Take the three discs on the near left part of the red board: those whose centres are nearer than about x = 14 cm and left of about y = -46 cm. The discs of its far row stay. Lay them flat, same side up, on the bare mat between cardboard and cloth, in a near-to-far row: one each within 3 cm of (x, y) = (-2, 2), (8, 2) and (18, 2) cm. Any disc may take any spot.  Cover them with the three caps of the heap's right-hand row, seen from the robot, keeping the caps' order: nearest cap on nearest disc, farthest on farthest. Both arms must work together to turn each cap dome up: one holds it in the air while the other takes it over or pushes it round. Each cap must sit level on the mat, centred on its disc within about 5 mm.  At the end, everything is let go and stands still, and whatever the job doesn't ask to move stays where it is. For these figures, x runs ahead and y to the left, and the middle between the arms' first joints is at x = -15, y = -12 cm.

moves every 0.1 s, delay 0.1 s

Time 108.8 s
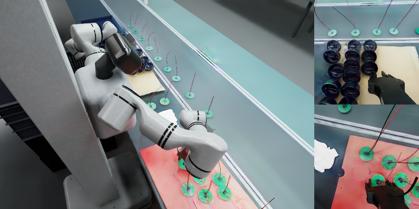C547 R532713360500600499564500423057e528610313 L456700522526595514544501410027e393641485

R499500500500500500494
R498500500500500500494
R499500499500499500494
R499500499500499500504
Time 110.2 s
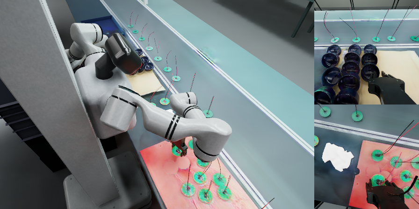C547 R522703374500600499563499422055e534610326 L460706524547585523543501410027e387646466

R465499554501497501500e504530560 L507508501
R465500554 L505504501501501500473
R465500554502498501500 L503501499501501500473
R465500553 L502500499500500500486
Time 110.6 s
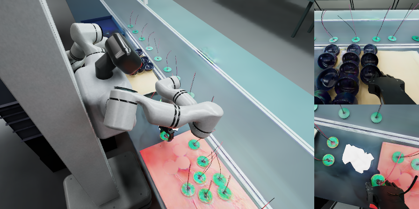C547 R508703396499600500563500422055e535619351 L461708525548584524543501410009e388648465

R465499552
R464499553
R463499552e471508554
R461500549501498501500e467505549
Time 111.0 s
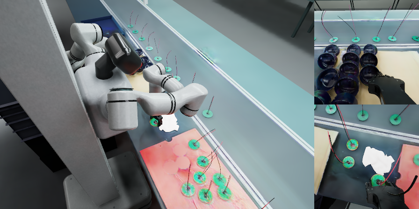C547 R495703417499600501563501423055e528622375 L461708524548584524543500410003e388648465

R458501546
R456503543
R453505540
R462511529
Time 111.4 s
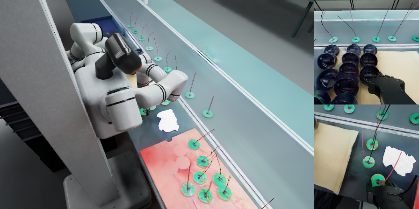C547 R479704436498600501564502423055e513622393 L461708524548584524543500410003e388648465

R471517519e476485522
R485518509e488484514
R494514506
R499511502
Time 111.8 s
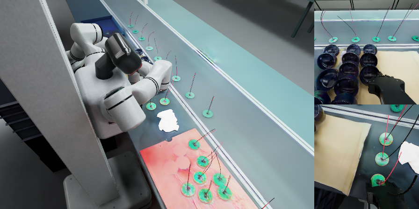C547 R470710443498600501564502424055e503618401 L462708524548584524543500410003e388648465

R498508501
R498505500
R498504500
R499502500500500501514
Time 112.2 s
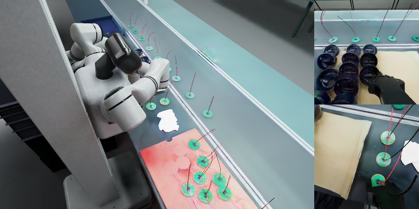C547 R469714443498600502565502424055e502617402 L462708524548584524543500410003e388648465

R499500500500500501510e501495501
R500500500500500501507
hold
hold
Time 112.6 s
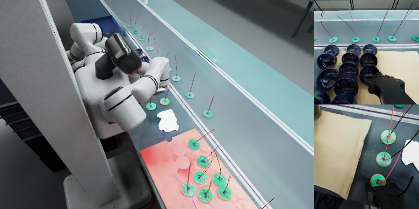C547 R469714443497600501564503424063e502616402 L462708524548584523543500410003e388648465

hold
hold
hold
hold
hold
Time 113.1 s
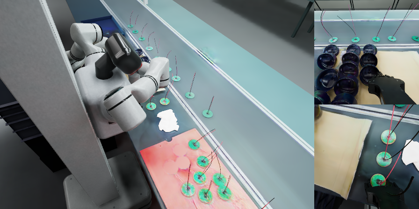C547 R469714443497600501565503424063e503616402 L462708524548584523543500410003e388647465

hold
R500494500 L496488498
R500489500 L493477496
R500480501 L497470490496500500498
R500474501e504476504 L503468481490501501498
R503474501505495504491e521476493 L515471472484503501498
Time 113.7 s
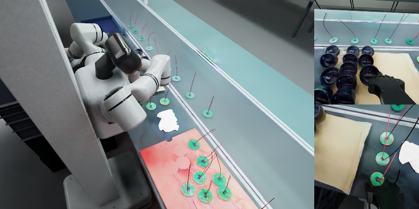C547 R469708443497600501565503424063e505613402 L461699519549586518544494410003e386644469

R505476501510491508491 L523477467478503501498
R514479499514490513494 L527479464475503500498
R520480498518488516500 L529479464475503500498
R527483495519491516500 L530480463475503500498
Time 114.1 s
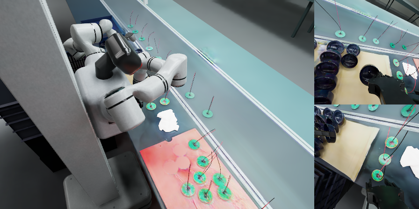C547 R470698442480597515575525438055e520608391 L470690504548587486542464417003e393640486

R527485494519494516500 L530480462475503500498
R526487492519497516500 L529480461475502500498
R526487492519499516500 L530481461475502499498
R526487492519501514500 L530481460474503499498
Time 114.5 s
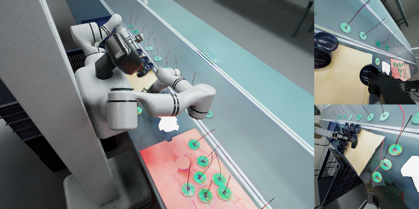C547 R479692440456581538573557462055e534618361 L482682488547575454540435436003e406639495

R526487493520504514500 L530480459473503500498
R525488492521505512500e474541443 L530480460473502500498
R525489490521506511500 L529480460474502499498
R522488490522506509500 L529480459474502499498
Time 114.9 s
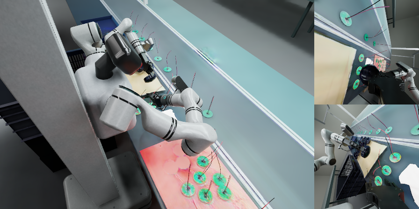C547 R490685437445557561562577485055e528632336 L494674471545551427539415465003e419643496

R522488492523507508500 L529480459473502500498
R521487492525508505500 L529481459473502500498
R521486493526509504500 L529481459473502500498
R520487493525509501500 L524483465478502500498
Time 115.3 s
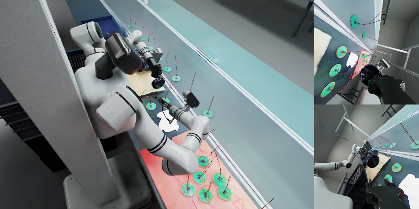C547 R500680434448526581557581510055e514645326 L506666455544518412539408500003e432647492

R519487494524508499500 L520486471484502500498
R514490495516505500500 L514490480491501499498
R510492497508503501500 L511494486496500499498
R506495499504502500500 L506497493
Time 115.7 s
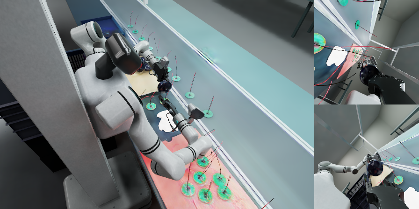C547 R507676431456503590561575527055e506651328 L513661445542500409538409517003e440650486

R502498500 L502499498
hold
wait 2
R498500509501500496507
R495501518503499491507
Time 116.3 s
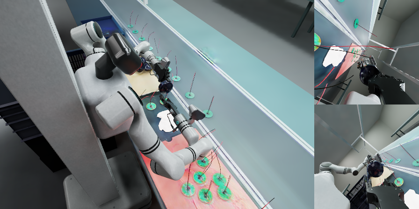C547 R508675432457501590562573528056e506652329 L514660443542500409538409518003e440651485

R491501523503499490505
R490501524503499491500
R492499519502499495500
R495497515
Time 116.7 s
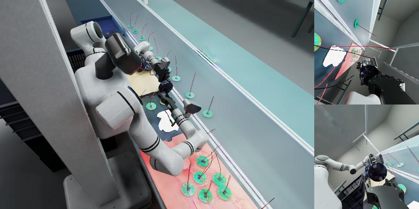C547 R506675440457502590570564532062e505653333 L514660444542500409538409518003e440651485

R498496510
R500495506
R502496503
R502496502
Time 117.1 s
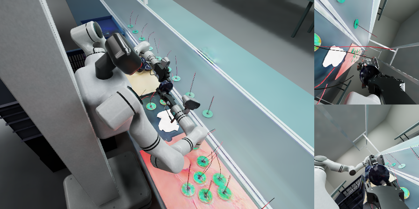C547 R505674444457503590570564532062e506653335 L514660444542499409538409518003e440651485

R502497501
R501497501
R501497501501500499488
R501497501501500499488
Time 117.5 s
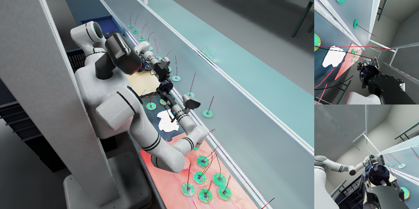C547 R505674444456503590570563532062e506653335 L514660444542499409538409518003e440651485

R501497501500500500489
R501497501500500500490
R501497501501501500490
R499500500 L500501499501500501514
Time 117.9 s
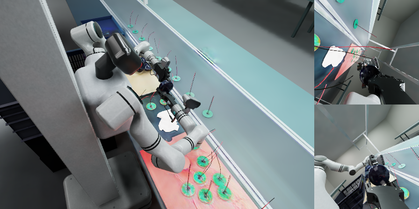C547 R505673444456503590570563532061e507653335 L514660444542499409538409519003e440651485

R497503499 L500502499501500501513
R497503499 L500502499500500500510
R498504499
R498504499
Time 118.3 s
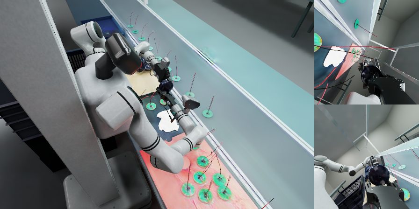C547 R505673444457502590571562532061e506654335 L514661443542500409538409518015e440651485

R498504499
R498504499
R498504498
R498504499
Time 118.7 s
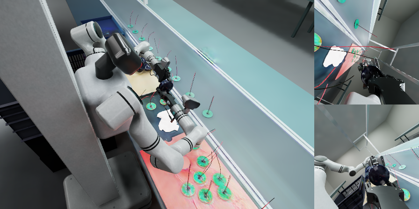C547 R505673444457502590571563532061e505654335 L514661443542500409538409518015e440651485

R499503499
hold
hold
R501501497 L498500505500500500511
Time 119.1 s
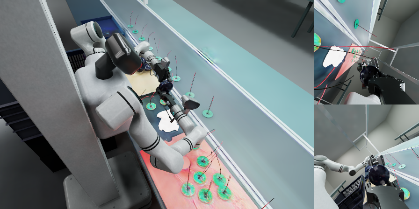C547 R505674444457502590571563532061e505654334 L514660443542500409538409518015e440651486

R502501495 L496500509500500500511
R502503491494498501490 L490501522503500500507
R501504487490495502490 L485501533505500500500
R494509489484491500490 L482506539514500500500
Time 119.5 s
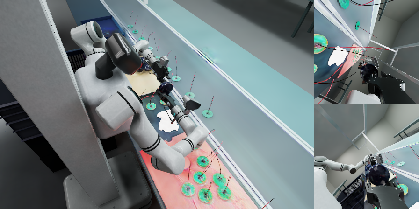C547 R505675441455506589568567530061e508652333 L511661449542502409539409516025e439648489

R488514491478489500490 L480510539522500501500
R486515493477489497490 L477516542526500501500
R486516494477489495490 L475520544527499501500
R486514496479489494490 L475520544527499501500
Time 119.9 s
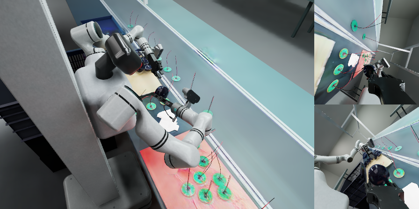C547 R500680438443529577564575518061e517644332 L504665463541525413539408492025e434642497

R486514497480490492490 L475520544527499501500e471479517
R485514497480491491490 L475520544527500502500e470480515
R485514496481492490490 L474520545527500502500
R486514497482494488490 L475520544528499501500
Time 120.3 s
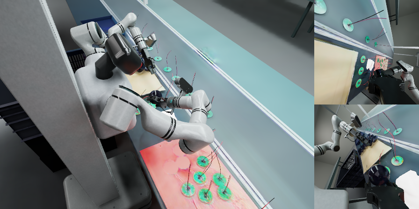C547 R492688435438559552569572500061e529632342 L493674482540561432541421453025e421634504

R485513497483494486490 L475519544528499501500
R485513498484495485490e507480538 L474519545527499502500
R485513498484497485490e501482542 L474519545527499502500
R482514497485498484490 L474519544527500501500
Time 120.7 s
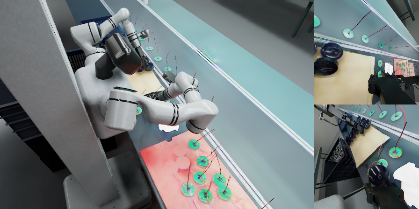C547 R486694433450581530582556485061e534622357 L483682500539584462542447426025e409631503

R482513498485500483490 L474519544527500501500
R482513498485502483490 L474521543526499502500
R482513497485503482490 L475524541526499502500
R483513497486505483490 L480525531521499501500
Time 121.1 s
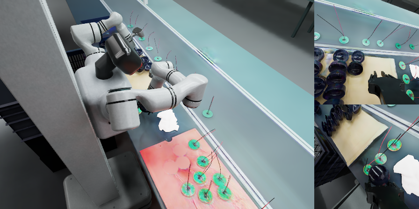C547 R480701431472596510590529469061e529614378 L473690518538593498542481411025e398632498

R483512497487506484490 L485524522516499501500
R486510497491504489490 L491519514509499501500
R488508498495501494490 L494514509504500500500
R495505499498500497490 L496507505
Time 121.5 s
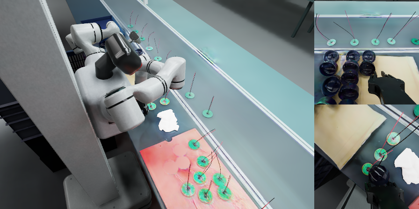C547 R474705430491600496591506458061e516611395 L468699527537591517543499410025e393636490

R497502499 L497503501
hold
hold
hold
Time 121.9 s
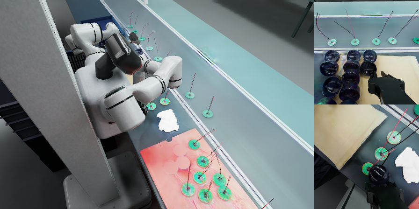C547 R473706430493600495591504458061e513611397 L468700527537591517543500410025e391637488

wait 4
R493500506 L502504503502500495500
R486500513 L505507505505500489500
R482504515 L505509505505498486500
R482509513 L506509504506498485500
R487512508e484499509 L506510504503498490500
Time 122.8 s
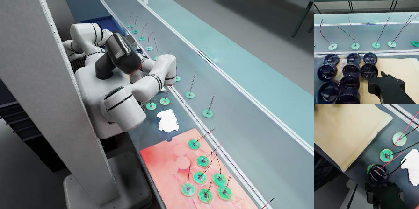C547 R468707435494600495591504458061e508612401 L470702529551583524541501409025e388641479

R494514502e491498506 L507512503500498495500
R500510501 L509509503
R499507501 L508507502
R499506500 L505503501
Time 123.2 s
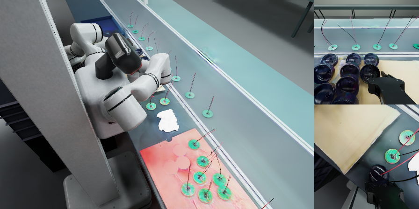C547 R466712436493600495591504459061e504612403 L472707531556579526543500410025e388644473

R500505500 L502500500
R501502500500501500514e499494502 L501499500500501500475
Re499492502 L501499500500500500475
R501499502 L501499501500500500487
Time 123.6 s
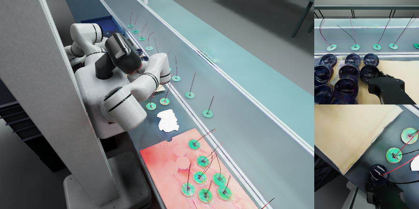C547 R466714436493600495591504458062e503612403 L473708531556579526543500410014e389645473

hold
hold
hold
hold
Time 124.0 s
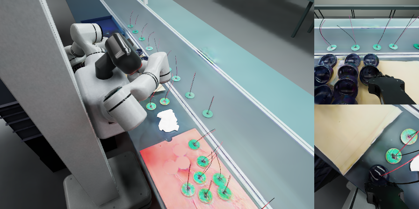C547 R466714436493600495591504458063e503611404 L473707531556579526543500410004e388644474

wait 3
R500494499 L496489498
R499489497 L492477495
R499480497 L495471486495500501497
R499474498 L500470476489501502497
R502474500504496505491 L511474467482503501497
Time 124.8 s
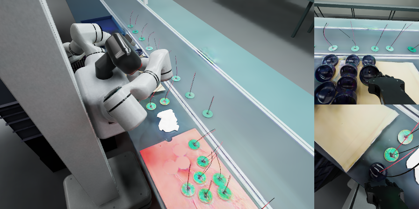C547 R465708435493600495590504458063e506608402 L472698526556580521543494410004e386641477

R504476500508493511491e537484478 L518479461477504501497
R514478500513494517494e554494457 L521481458475504502497
R521480499516494520500 L523481458474504502497
R528484498516497520500 L523481458474504501497
